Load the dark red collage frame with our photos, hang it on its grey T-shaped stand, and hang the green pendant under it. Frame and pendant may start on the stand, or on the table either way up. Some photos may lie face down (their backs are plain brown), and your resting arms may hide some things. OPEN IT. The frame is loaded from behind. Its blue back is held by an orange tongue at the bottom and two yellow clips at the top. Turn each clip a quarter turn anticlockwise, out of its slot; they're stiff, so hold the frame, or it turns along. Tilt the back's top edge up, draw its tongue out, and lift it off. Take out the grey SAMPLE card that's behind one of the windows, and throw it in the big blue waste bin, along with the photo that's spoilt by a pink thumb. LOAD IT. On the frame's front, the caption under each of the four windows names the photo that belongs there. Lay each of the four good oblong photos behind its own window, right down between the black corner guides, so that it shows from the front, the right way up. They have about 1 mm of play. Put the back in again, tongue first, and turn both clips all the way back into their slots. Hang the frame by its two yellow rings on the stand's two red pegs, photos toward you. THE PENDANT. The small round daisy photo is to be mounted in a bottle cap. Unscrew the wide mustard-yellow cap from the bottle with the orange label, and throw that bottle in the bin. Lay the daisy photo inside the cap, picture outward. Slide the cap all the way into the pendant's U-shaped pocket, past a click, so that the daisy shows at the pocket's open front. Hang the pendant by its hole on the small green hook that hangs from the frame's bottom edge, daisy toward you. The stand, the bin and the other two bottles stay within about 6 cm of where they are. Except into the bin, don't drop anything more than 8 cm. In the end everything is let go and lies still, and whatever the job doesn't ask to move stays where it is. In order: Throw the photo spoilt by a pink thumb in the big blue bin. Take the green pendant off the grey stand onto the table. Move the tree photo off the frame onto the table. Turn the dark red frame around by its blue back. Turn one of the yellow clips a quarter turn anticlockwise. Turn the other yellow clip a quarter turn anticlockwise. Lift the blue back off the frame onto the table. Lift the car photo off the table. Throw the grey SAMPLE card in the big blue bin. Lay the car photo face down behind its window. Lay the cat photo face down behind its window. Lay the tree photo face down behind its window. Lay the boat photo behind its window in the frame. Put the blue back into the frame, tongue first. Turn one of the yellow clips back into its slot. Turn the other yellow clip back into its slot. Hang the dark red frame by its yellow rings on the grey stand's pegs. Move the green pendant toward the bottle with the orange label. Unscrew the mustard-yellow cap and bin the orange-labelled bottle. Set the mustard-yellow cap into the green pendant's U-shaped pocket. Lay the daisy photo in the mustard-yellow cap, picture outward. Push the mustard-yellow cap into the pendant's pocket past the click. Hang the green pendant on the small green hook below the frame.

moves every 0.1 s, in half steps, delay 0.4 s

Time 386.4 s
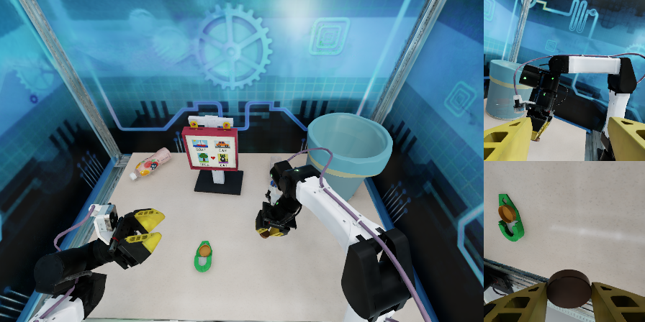C547 R516667331459590487591541495031 L458616311591472529519468407058

R437416466489502529490 L499506501
R438418464486502529490 L500506500
R435414464483502532490 L500504500
R425400462484500536490
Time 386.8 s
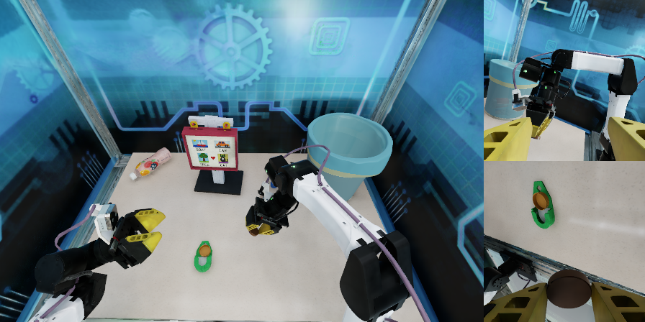C547 R506657329446582484584554492031 L458616311591472529519466408058

R438416467487500530490
R437420466486500532490
R434416468484500533490
R424402469487500539490
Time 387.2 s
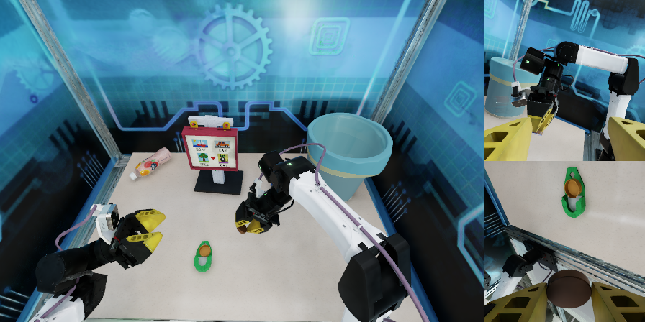C547 R497648326436574481576564489031 L458617312591472530519465408058

R435410475493500534490
R433410477492500536490
R430402477492500539490
R425392476494498544490
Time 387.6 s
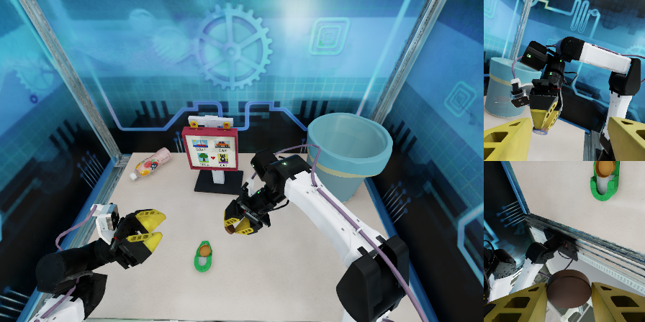C547 R489641322428565475569570482031 L458617312591472530519465408058

R438398476497498538490
R446400476498498537490
R454402476501498534490
R457404474503498533490
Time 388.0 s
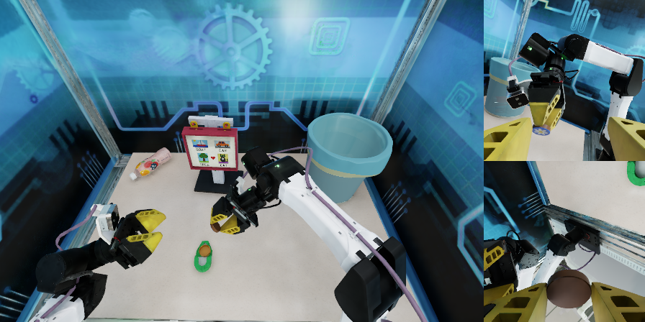C547 R482636320422556473562575476031 L458617312591472530519465408058

R463410471503496530490
R470418470503496527490
R477428472503496524490
R480432472502496523490
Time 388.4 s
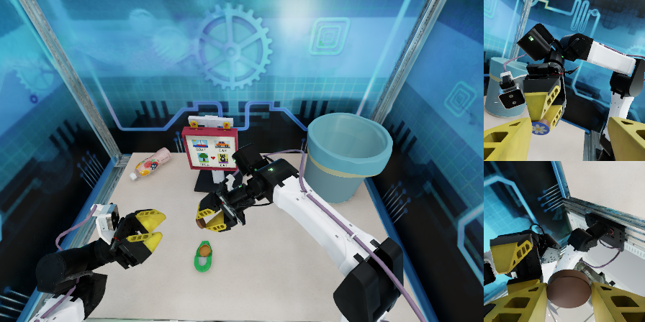C547 R474630320416546472553580472031 L458617312591472530519465408058

R483430472504494523490
R482430471504494523490
R483430469506494522490
R489434470506494519490
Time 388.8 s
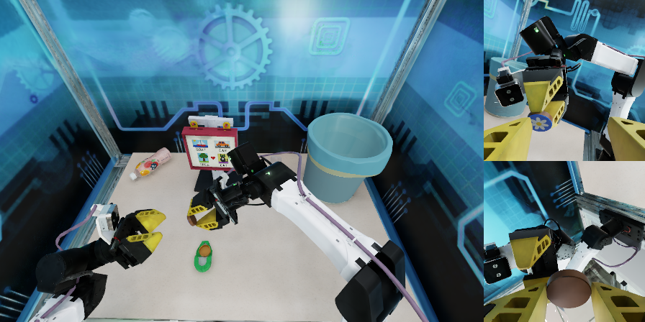C547 R470626319412539472547583470031 L458617312591472530519465408058

R493438471508494517490
R497440473509494516490
R499442472509494516490
R499444472509494516490
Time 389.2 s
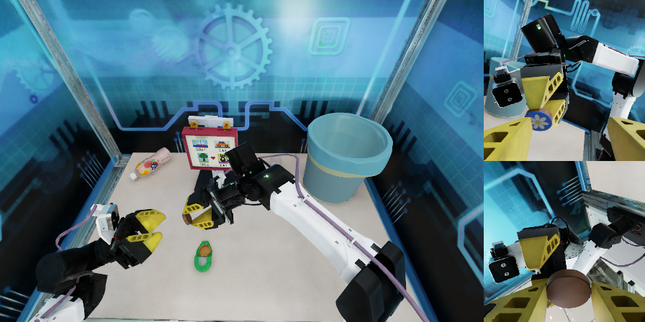C547 R467624319411536472544584468031 L458617312591472530519465408058

R500444470509492516490
R500452473509494513490
R499468484505496509490
R499488496
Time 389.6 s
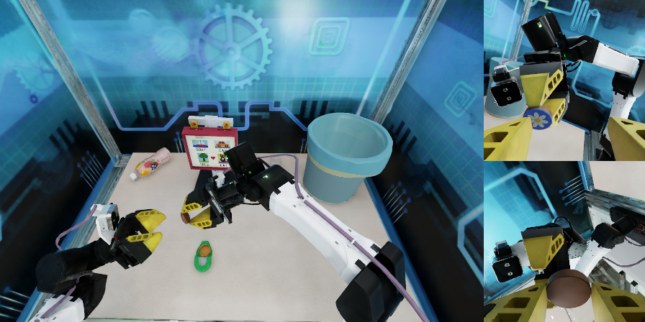C547 R467623319410534472542585467031 L458617312591472530519465408058

R497502503
R498506504
R498506504
R498506504
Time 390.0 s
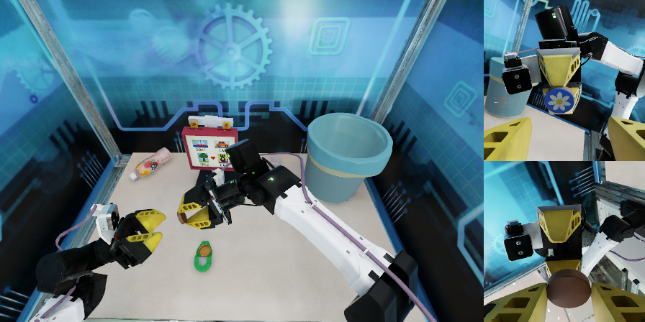C547 R467616315409529471537588472031 L458617312591472530519465408058

R498506504
R498506504
R498506504
R498506504
R498506504
R498506504
R498506504 L514502509
R498506504 L526502517500502503500
R498506504 L523502517
R498506504 L522490521
R498504504 L520476519508496500500
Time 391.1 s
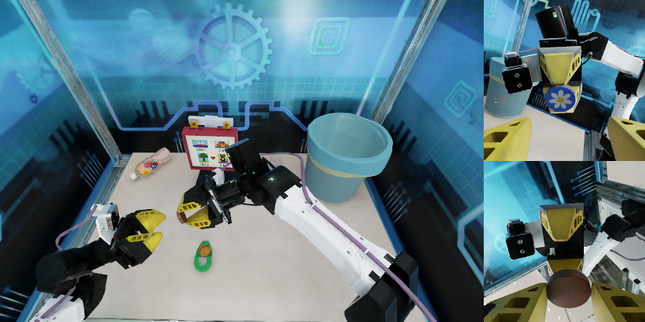C547 R467616315409529471537588472031 L458617312591472529519465408058

R500504503 L519466515511498498500
L516464515511496498500
L515468514510494496500
L515466511511494498500
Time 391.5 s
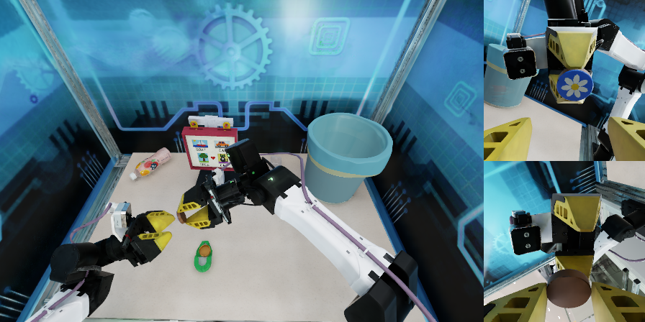C547 R467616315409529471537588472031 L462622314593477528517460410058

L515464511513494496500
L515464514510494496500
L516466512510496496500
L512466511510496496500
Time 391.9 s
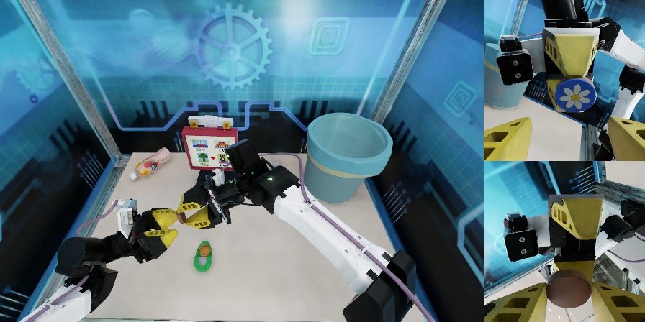C547 R466616316409529470538588471031 L465621315594478527517460410058

L505466509510494496500
L501466507512494495500
L501466504512496495500
L501466501512496495500
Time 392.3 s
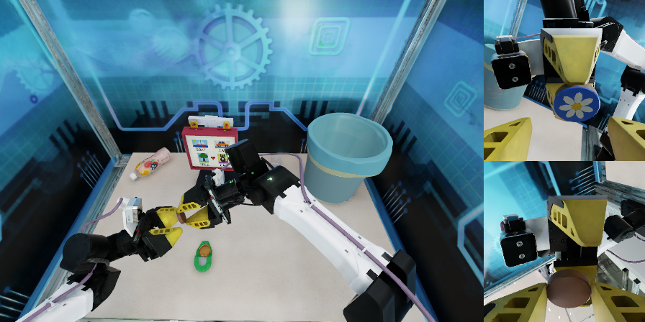C547 R466616316409529470538588471031 L468621316594478527517461410058

L501466501512498495500
L500470500510498496500
L499480501509498498500
L499488499
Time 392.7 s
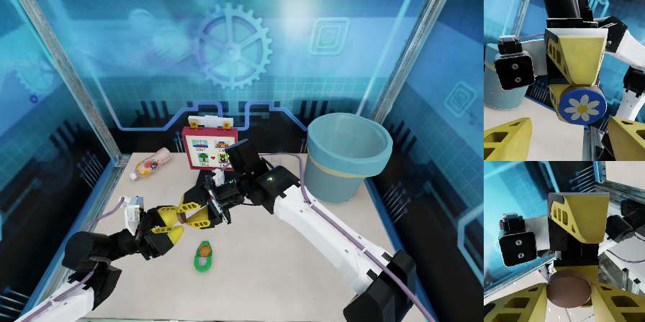C547 R466616316409529470538588471031 L468621317593478529518460410058

L499494499
L500496497
L500496497
L500496497
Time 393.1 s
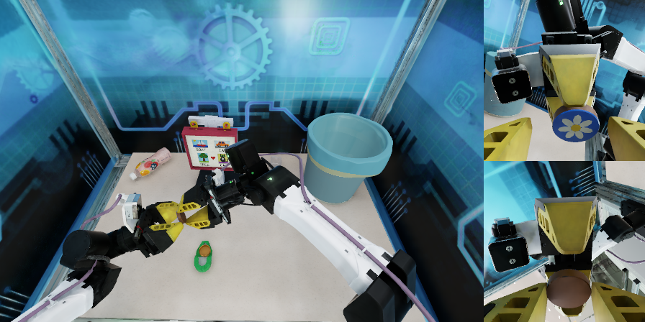C547 R466617316409529470538588472031 L468617317593476529519464409058

L500496497
L500496497
L500496497
L499496499
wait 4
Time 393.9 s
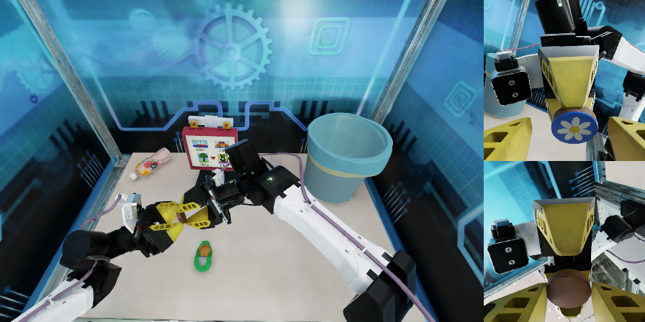C547 R467617316409530471538588472031 L468617317593475529519464408058

hold
L497500497499500499489
L496498493500500500489
L496500493500500500493
L496500493
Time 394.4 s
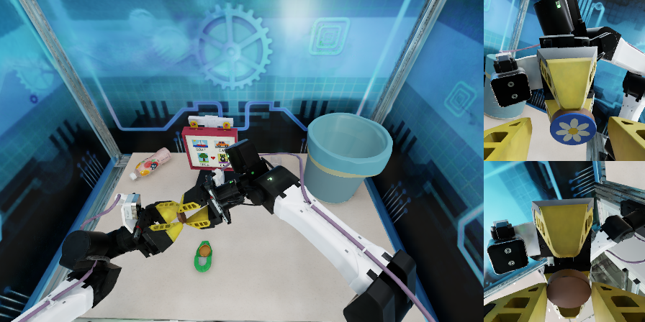C547 R467617316409530471538588472031 L468617317593475528519465408058

L497502497
L497504497
L497504497
L497506497
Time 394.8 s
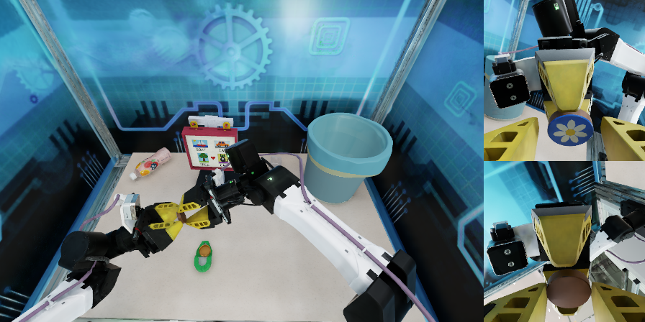C547 R467617316409530471538588472031 L468616317592474528519466408047

L499506499
L500508500
L500510500
L501510501
L501510501
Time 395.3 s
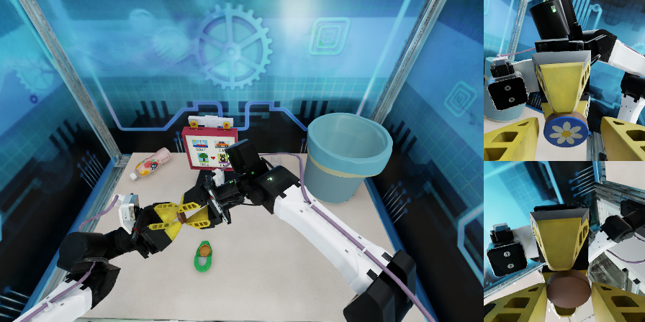C547 R467617316409530471538588472031 L468615316592474528518467408047

L501510501494502503500
L500510503
L501510501
L501508499
L501506499
L501506499
L501504499
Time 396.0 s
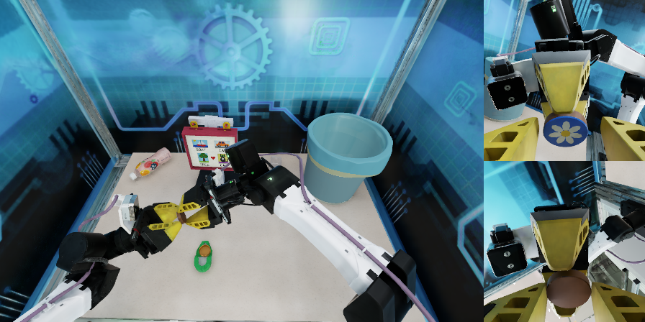C547 R467617316409530471538588472031 L468615316592474528518466408047

hold
hold
hold
R500496497
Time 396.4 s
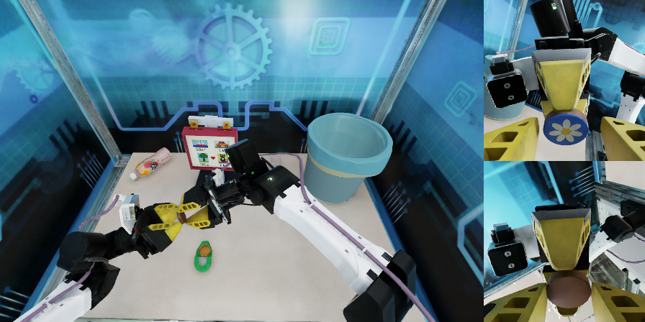C547 R467617316409530471538588472031 L468616316593475528518466408047

R502492496501500501490
R503492497
R503494497
R503494497
R502494496
R503494497 L499502501499498499460
R503494497 L500502500499498499460
R501494499 L500500500500500500470
R501494499 L500500500500500500470
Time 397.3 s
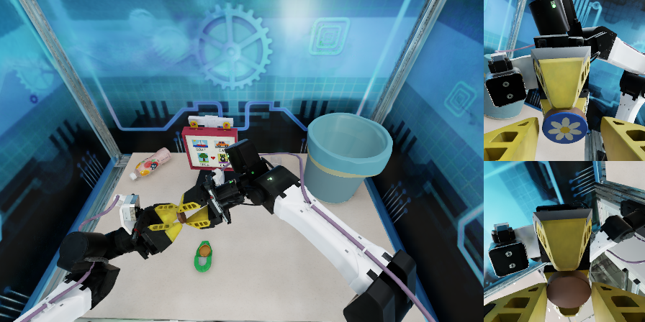C547 R467616316409530471538588472031 L468616316593475527518466408047

R501494499 L500500500500500500470
R501494499
R501494499
R501496499
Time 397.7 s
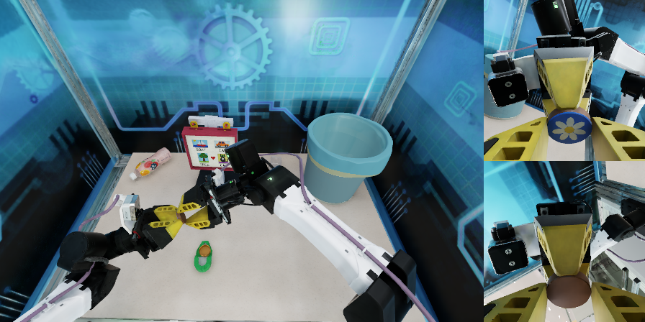C547 R467616315409529470538588472031 L468616316593475528518465408032

R503496500
R501496499
R501496499
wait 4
R500498500500498500516
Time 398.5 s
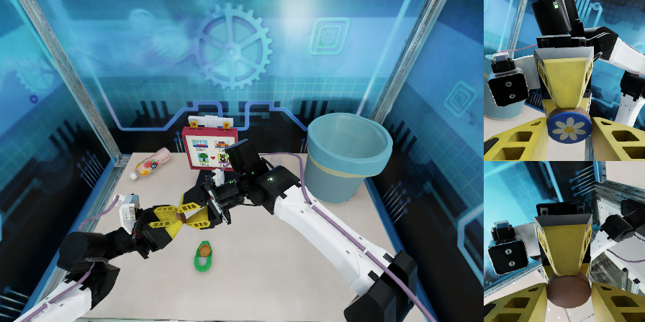C547 R467616315409530471538588472031 L468616316593475528518465408032

R500498500500498500516
R499498499500498500514
hold
R499506501 L499496499
R499506501 L499496499
R518500508 L488498495
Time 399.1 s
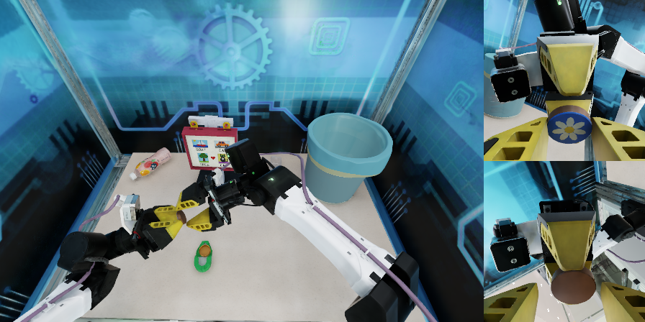C547 R467615315409529471537589473046 L468617316593475528518464408032

R537494515 L476502492
R555508534502508496500 L479518495495496507490
R564530547500516492500 L490524495489494515490
R559546544499518487500 L499524496488496519490
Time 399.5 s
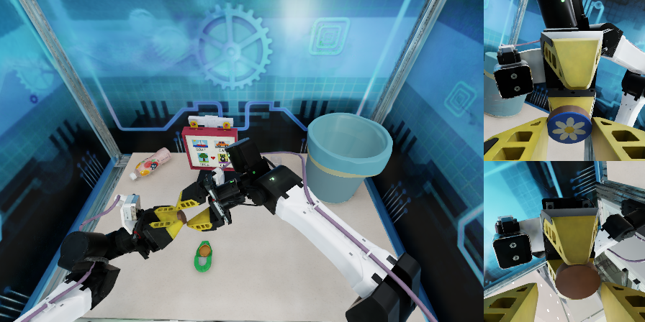C547 R467614314409530471538589473046 L468617316593476528518464409032

R561550544502520485500 L503538506483492526490
R564554547504524483500 L503544516480490529490
R563556546504524483500 L503534516483488529490
R565558549502528482500 L502530517484486528490
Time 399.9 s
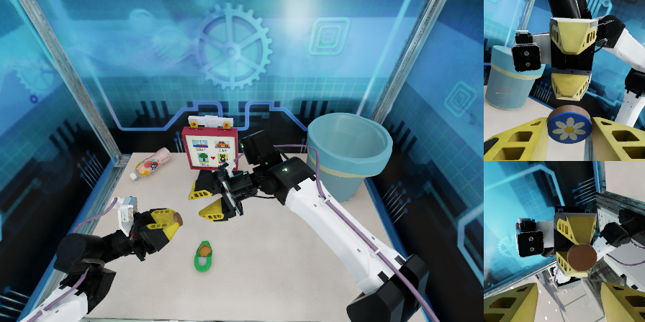C547 R475613321408531478536589474046 L465620316593480532522459411032

R564558550504528480500 L502530514484486530490
R563556549504526483500 L502528514486488529490
R564558553505528482500 L501528513486488529490
R565560554505528482500 L501528513486488529490
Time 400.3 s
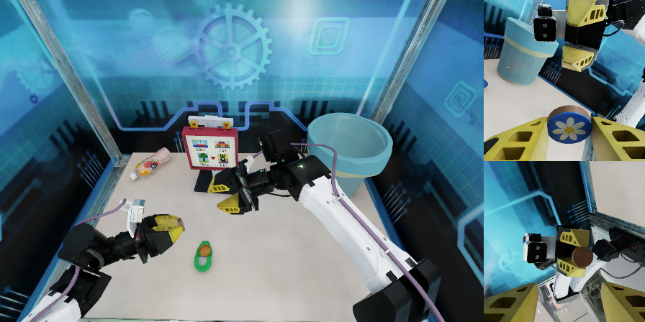C547 R485618330408537492538588473046 L465629318593499538532449420032

R561554553505526482500 L502528514487488528490
R542540538505518488500 L500534518484486533490
R523530520503510492500 L500542521480484537490
R510526508502504496500 L500546524477484540490
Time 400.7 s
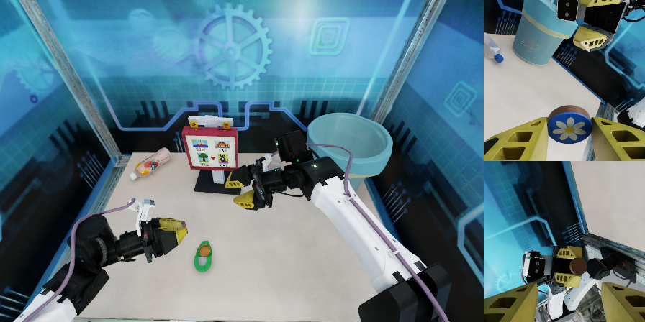C547 R493623337410543504540587470046 L466635319590515541542445428032

R507522505 L500550524475484541490
R507518505 L497552524475484541490
R505516506 L498552521475484541490
R505512506 L496548522475484541490
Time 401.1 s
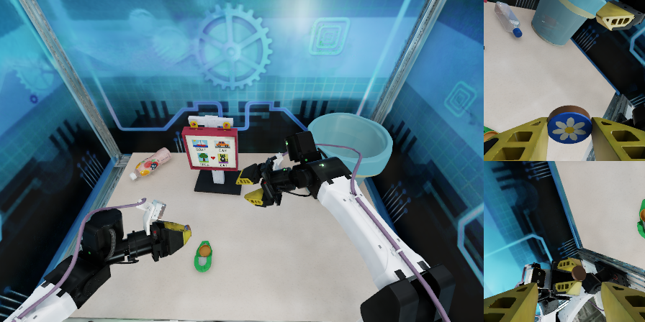C547 R499627342413548512542585468046 L466644321582538543557443441032

R503506506 L497548524475484541490
R503502503 L497546524472484541490
L498548521471482540490
L498548521470480538490
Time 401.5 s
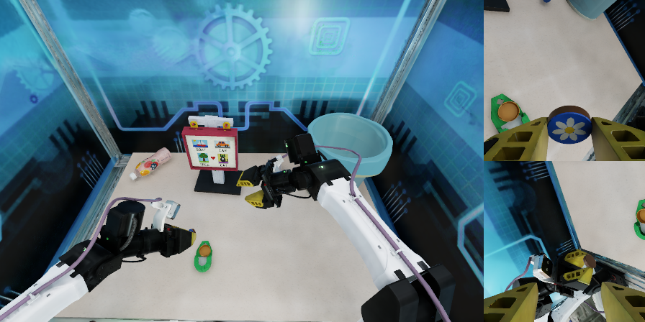C547 R500629342413548513543585468046 L466656324568561540573448456032

L496548520470480538490
L496550520470480538490
L498550518468480539490
L496552517468480539490
